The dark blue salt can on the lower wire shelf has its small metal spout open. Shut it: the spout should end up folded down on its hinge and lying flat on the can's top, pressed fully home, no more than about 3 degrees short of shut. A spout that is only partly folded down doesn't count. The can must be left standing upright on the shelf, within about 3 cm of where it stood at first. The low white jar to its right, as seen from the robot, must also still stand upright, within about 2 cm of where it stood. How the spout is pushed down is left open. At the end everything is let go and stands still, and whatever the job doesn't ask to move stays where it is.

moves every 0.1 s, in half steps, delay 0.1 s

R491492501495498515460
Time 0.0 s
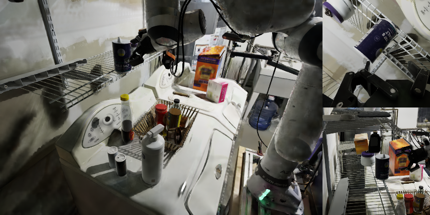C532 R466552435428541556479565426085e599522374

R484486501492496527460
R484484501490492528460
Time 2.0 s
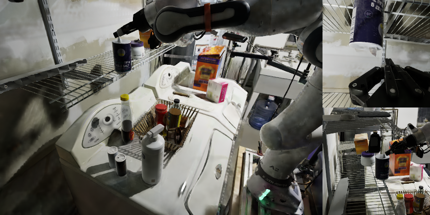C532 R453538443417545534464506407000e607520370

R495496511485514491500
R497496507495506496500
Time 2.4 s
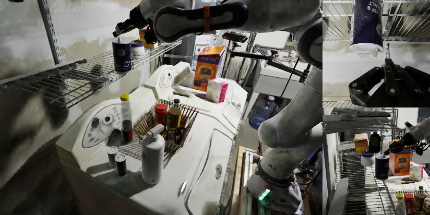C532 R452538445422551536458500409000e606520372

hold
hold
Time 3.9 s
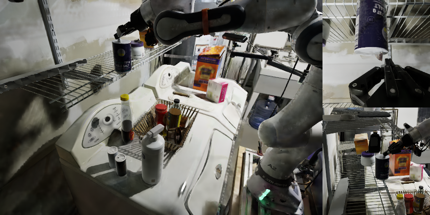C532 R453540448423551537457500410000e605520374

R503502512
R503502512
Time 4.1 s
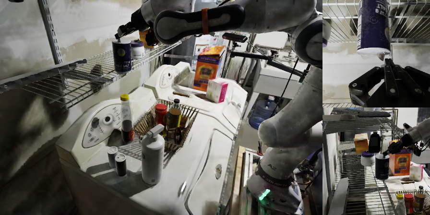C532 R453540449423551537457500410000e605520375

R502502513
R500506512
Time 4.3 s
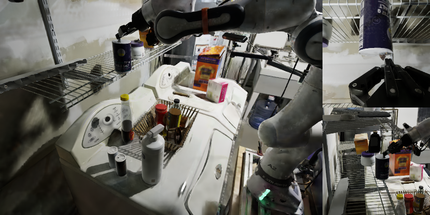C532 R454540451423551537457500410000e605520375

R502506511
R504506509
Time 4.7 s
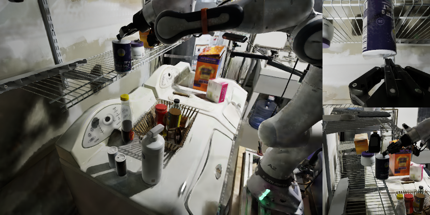C532 R454541453422551537457500410000e605520376

R499510506
R499510503
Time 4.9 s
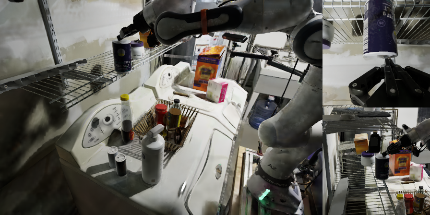C532 R454543453423551537457500410000e605520376

R501512502
R500514500
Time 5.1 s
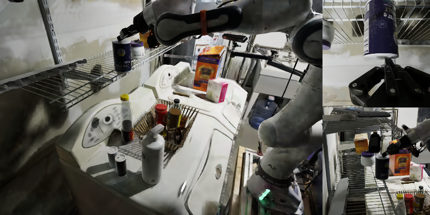C532 R454543453422551537457500410000e605520377

R500518500
R500524500
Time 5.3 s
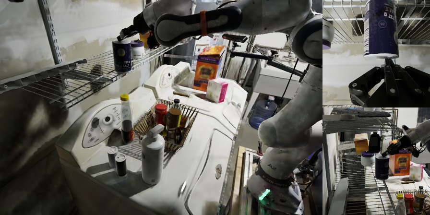C532 R454543454422550537457500410000e605520377

R500500500500500500500
hold
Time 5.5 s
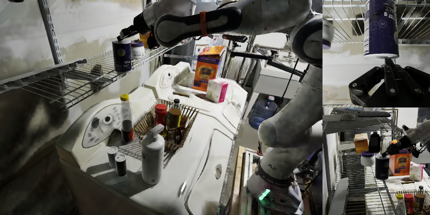C532 R454543454422550537457500410000e605520377

hold
hold
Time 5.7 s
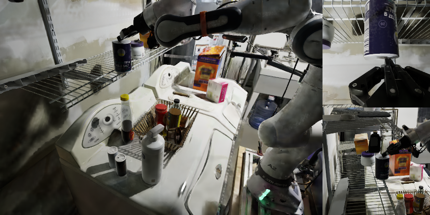C532 R454543454422550537457500410000e605520377

R503482498500500500540
R507464496500500500540
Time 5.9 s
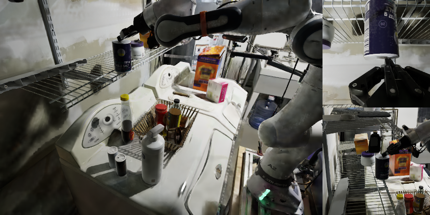C532 R454543454422550537457500410002e606520376

R521452488500500500540
R532454484500500500540
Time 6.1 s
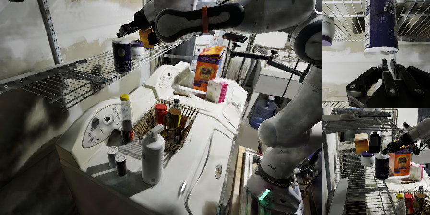C532 R456538453422550538457500410015e606520374

R543462479500498500540
R546470475499498498540
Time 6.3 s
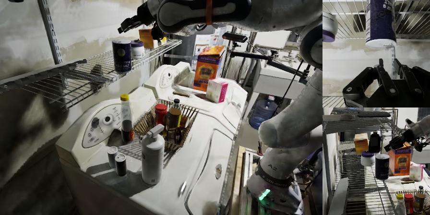C532 R459533451422550538457500410032e607519368

R533484485500500500540
R516494492500500500540
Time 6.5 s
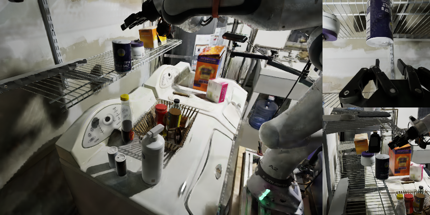C532 R464530449422550537457500410048e609519362

R508502497500498500532
R512496500500500500524
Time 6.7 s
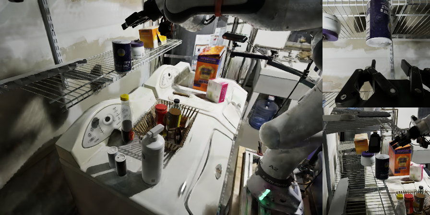C532 R465530448422550537457500410065e610519360

R514494493500500500516
R508500490500500500508
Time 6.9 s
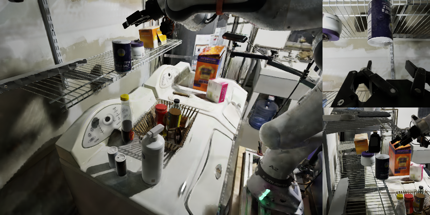C532 R467529448422550537457500410081e610519359

R503502498
R499502503
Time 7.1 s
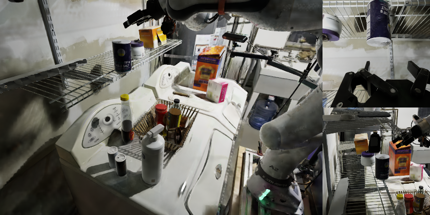C532 R467529447422550538457500410085e611519357

hold
hold
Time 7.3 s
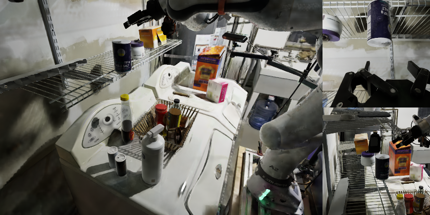C532 R467529447422550538456500410085e611519358

hold
hold
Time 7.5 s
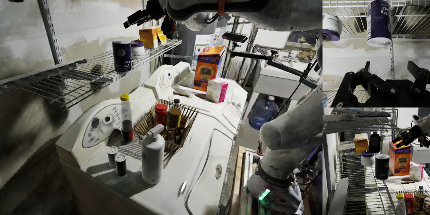C532 R467529447422550538457500410085e611519358

hold
hold
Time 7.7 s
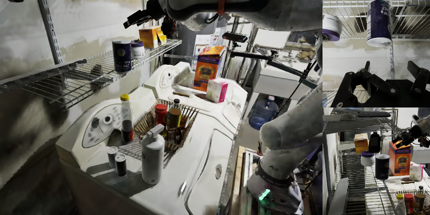C532 R467529447422550537457500410085e611519358

hold
hold
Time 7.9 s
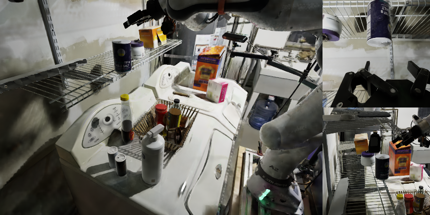C532 R467529447422550537457500410085e611519358

hold
hold
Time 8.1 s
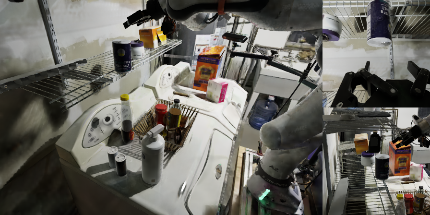C532 R467529447422550537457500410085e611519358

hold
hold
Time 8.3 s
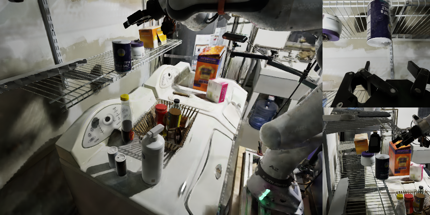C532 R467529447422550537457500410085e611519358

hold
hold
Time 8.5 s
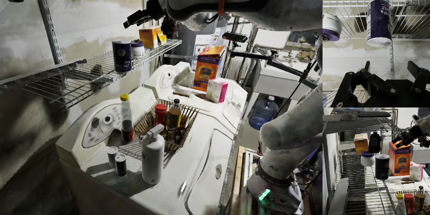C532 R467529447422550537457500410085e611519358

done
